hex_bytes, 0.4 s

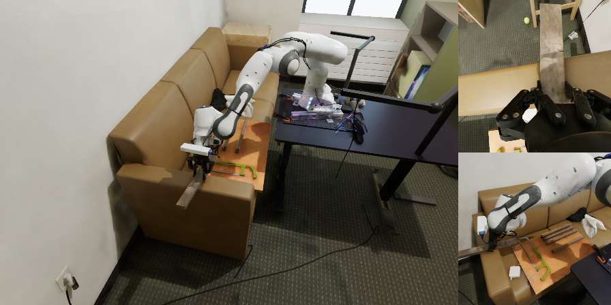R -145 935 826, -10 88 -46, -93 8 37, 49. Camera 1197, 0 68 73, 100 0 0

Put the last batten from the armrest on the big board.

80380680380080080099A
